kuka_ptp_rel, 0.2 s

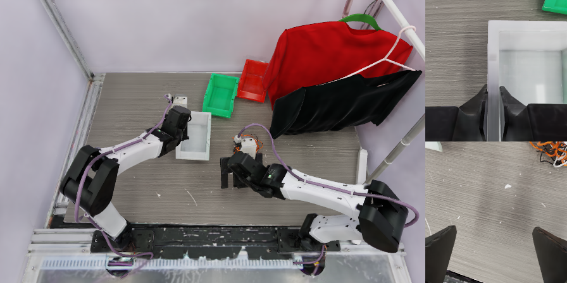R joints 57 72 42 -23 21 42, 196 -71 90, 60 28 -75, 21 -96 -18, 89. L joints -33 95 56 -4 -25 -19, 387 129 93, 78 -1 -62, -4 -100 -3, 10. Camera -165 2 961, 50 0 -87, 0 -100 -1

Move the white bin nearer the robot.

L: PTP_REL {A1 -0.29, A2 1.10, A3 -1.37, A4 2.40, A5 -0.17, A6 -0.31}
L: GRIP(0.0)
